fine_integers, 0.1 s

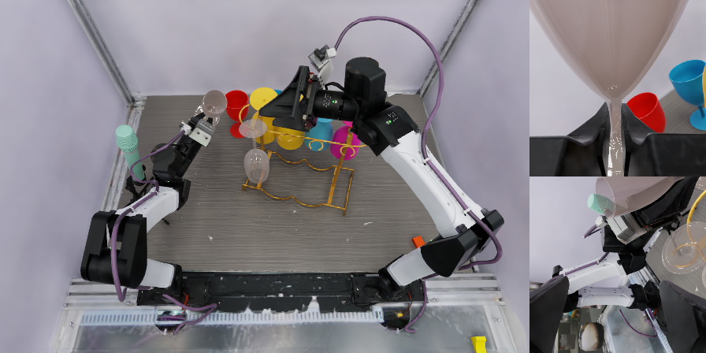R 284 16 435, 32 94 -15, 41 -28 -87, 86. L 415 184 300, 81 -51 29, -33 -81 -48, 8. Camera -170 25 965, 50 2 -87, -1 -100 -2
28359,1643,43469,-17570,-1544,-6103,8621,41480,18427,29974,15844,-9579,25043,843

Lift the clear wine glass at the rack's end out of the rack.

27734,1495,43298,-17693,-2282,-7681,8700,43098,20117,27553,16698,-7750,25249,30
